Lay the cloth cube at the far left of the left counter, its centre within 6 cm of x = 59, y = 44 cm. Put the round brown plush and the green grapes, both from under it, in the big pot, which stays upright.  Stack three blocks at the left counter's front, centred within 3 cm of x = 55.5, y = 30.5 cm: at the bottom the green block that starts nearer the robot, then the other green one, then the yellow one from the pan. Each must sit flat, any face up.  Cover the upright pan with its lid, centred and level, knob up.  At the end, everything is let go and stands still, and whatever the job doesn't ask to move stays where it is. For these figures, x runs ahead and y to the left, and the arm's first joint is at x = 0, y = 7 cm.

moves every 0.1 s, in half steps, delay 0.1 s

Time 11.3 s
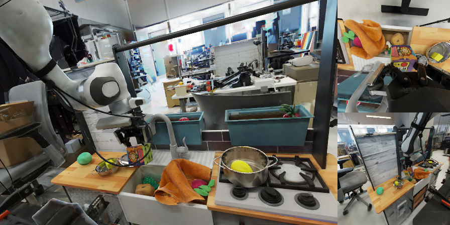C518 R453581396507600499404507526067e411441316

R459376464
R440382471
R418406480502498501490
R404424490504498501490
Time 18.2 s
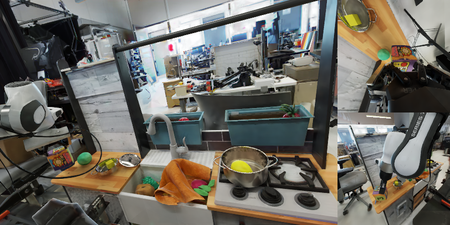C518 R360580408478593531418500442066e399440318

R497534522505496503490
R500532522503496502490
R502522523
R503520521
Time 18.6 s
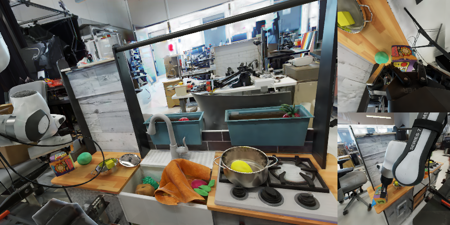C518 R359587409477592531419499441066e399446320

R503516521504498501490
R504516519504498501490
R503514517506498499490
R505514518506496499490
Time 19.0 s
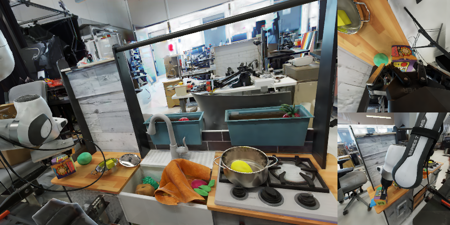C518 R359591409476592531419498442066e400449322

R503514517506496499490
R503514517
R503508517
R505502518
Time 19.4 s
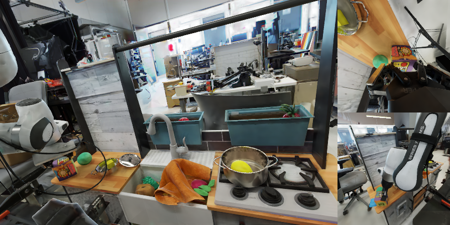C518 R359594409476592531419499441066e400452322

R504498519
R505494518
R503494517
R503494514
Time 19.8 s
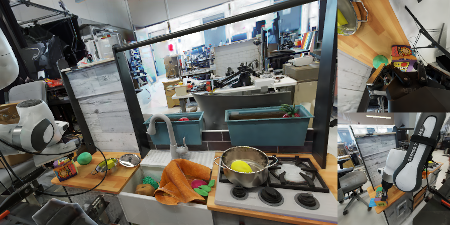C518 R359594409476592532419499441066e400453323

R504496512
R502498508
R501500506
hold
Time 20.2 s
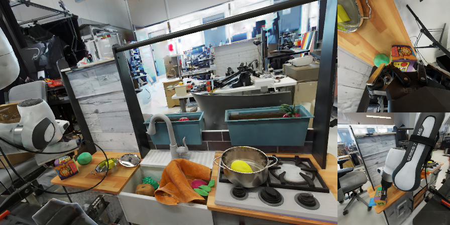C518 R360594411476591533420500440066e400453323

hold
hold
hold
R501498498500502500523
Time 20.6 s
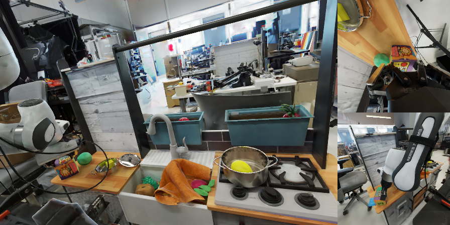C518 R360594411476591533420501440066e400453323

R501498498500502500523
R501498498500502500523
R499498497499502502516
R499498497497502501507
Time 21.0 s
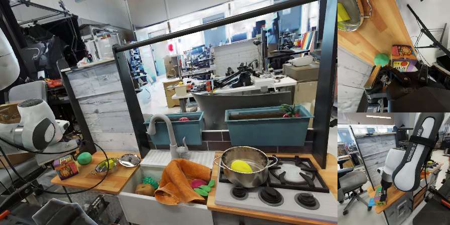C518 R360594411476591533420501440085e399453323

hold
hold
hold
hold
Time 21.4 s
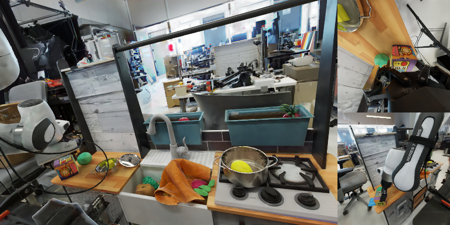C518 R360594411476591533420500441089e399453323

hold
hold
hold
hold
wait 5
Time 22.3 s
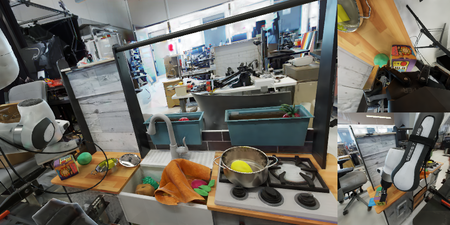C518 R360594411476591533420500440089e399453323

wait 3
R499490497
R499480497497500498500
R499456494493500496500
R500436493490500493500
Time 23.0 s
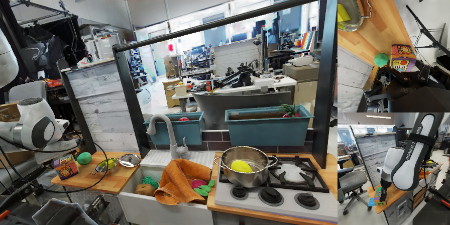C518 R360592412476592532420500440089e399451322

R513416484488500490500
R528404475484500487500
R550420468485512490500
R567440463486526493500
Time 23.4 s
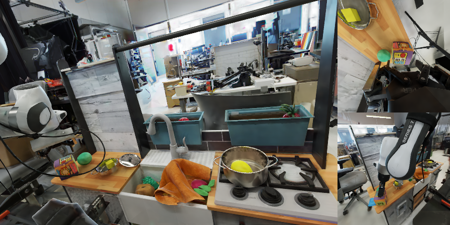C518 R361582411480594526420499441089e398443319

R581468460486538496500
R590488458488546497500
R587498462488550497500
R583500464488552497500
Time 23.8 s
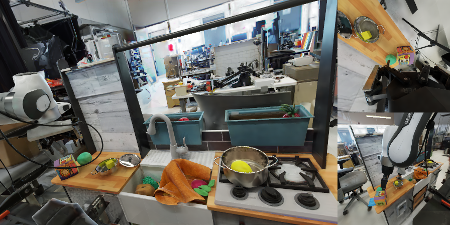C518 R372576407486596522410497457089e398434315

R578500468489552498500
R576498471489550498500
R575498473489550498500
R578500472488550500500
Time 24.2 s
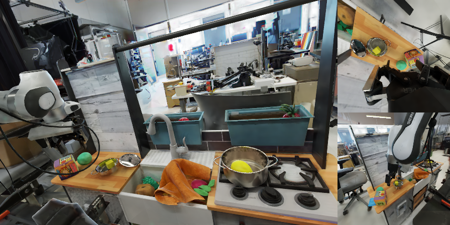C518 R385577403492598519402495483089e397431313

R578500472488552500500
R578502472489552498500
R577502474489552498500
R575502473489550498500
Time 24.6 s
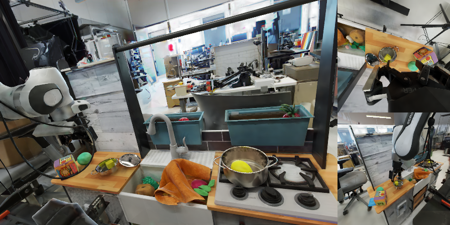C518 R397577400496599515401494511089e397430312

R574502474489550498500
R574502474488550500500
R576504475487550498500
R576504478487550498500
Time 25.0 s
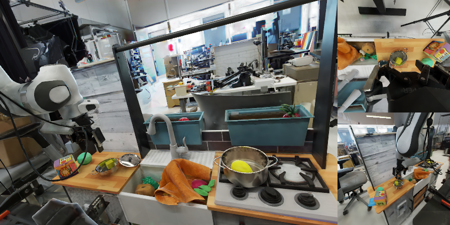C518 R408577395499600509407496537089e398429312

R578504484489550498500
R577506488489550498500
R577506488489550498500
R579510489489550498500
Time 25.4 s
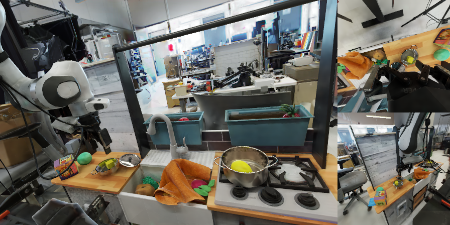C518 R420577391500600503421498561089e399429311

R579514489488550497500
R580518490488550497500
R581526493488550497500
R581532493488550497500
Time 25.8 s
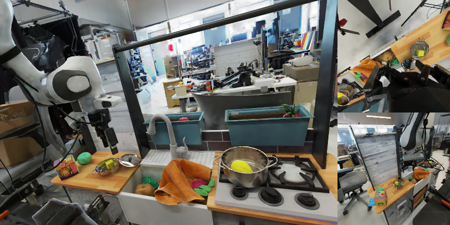C518 R431576387500600496440503580089e400429311

R581542493488550497500
R582550496488550497500
R582564496491540496500
R580578498494528498500
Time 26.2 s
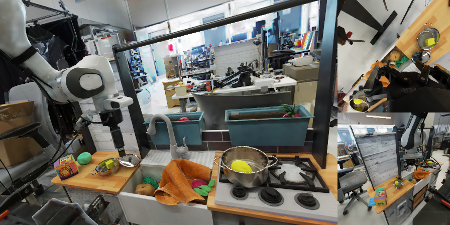C518 R441578383498600491463508592089e402433313

R568596499497516498500
R554606502497508498500
R542604506
R529586514
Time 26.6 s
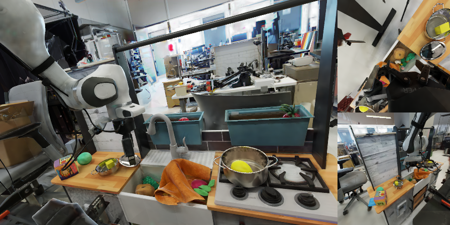C518 R450588381497599488472511595089e406440317

R520576518
R516566520
R515562522507498497500
R514558519507498497500
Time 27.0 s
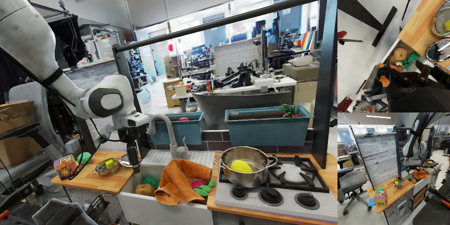C518 R451596381497599486473513595089e408447319

R516554515506498499500
R515550514
R516548515
R515546514506498499500
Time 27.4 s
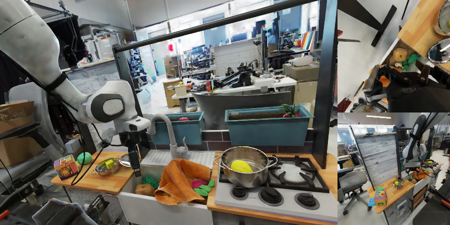C518 R451600381497599486473512595089e408451320

R515546514504498498500
R514542512505498496500
R514536512505498496500
R512532510507498497500
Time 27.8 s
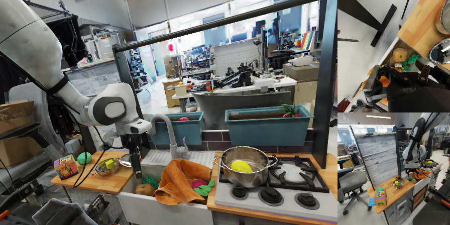C518 R451602381497599486473512595089e409453321

R511528512
R511526512
R511526509
R510524507
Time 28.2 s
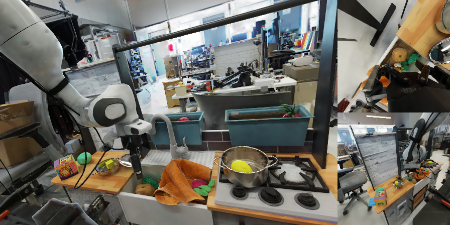C518 R451603382498599488473511596089e409454321

R509518504
R507510504
R503502502
R501496503
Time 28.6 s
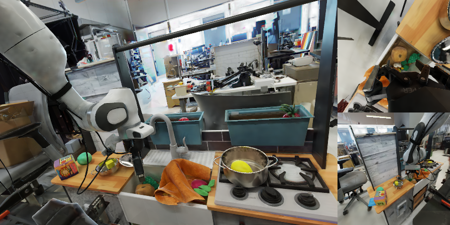C518 R453606382498599489473510596089e410456321

R500494500
R498496499
R498496496
R499498494
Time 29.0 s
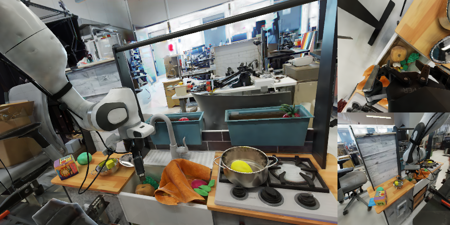C518 R453606383498599490472510596089e410456322

R499496494
R499496494
R499498494
R499498494
R499496494
R499496494
R499496494
R499498494
R499496494
R498496496
R499496497
R498496499
hold
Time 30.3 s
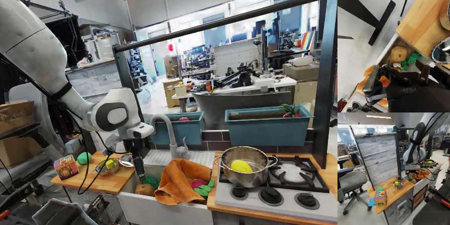C518 R453606383498599489472510595089e410456321

hold
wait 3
R499512497498498499500
R501524496498494499500
R500544493498492499500
